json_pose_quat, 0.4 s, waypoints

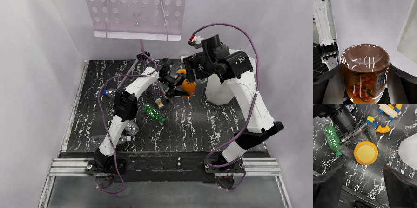R 316 -127 369, 63 31 -71, 45 -89 1, 66. L 328 -128 234, -47 -83 -30, 88 -48 -5, 61. Camera -182 25 950, 51 2 -86, 0 -100 -2
{"right": {"position": [0.316, -0.127, 0.369], "rotation": [0.085, -0.899, -0.215, -0.372], "gripper": 0.066}, "left": {"position": [0.328, -0.128, 0.234], "rotation": [0.283, 0.685, 0.424, -0.521], "gripper": 0.061}}

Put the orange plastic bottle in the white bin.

{"right": {"position": [0.340, -0.116, 0.317], "rotation": [0.091, -0.900, -0.211, -0.370]}, "left": {"rotation": [0.282, 0.684, 0.425, -0.521], "gripper": 0.021}}
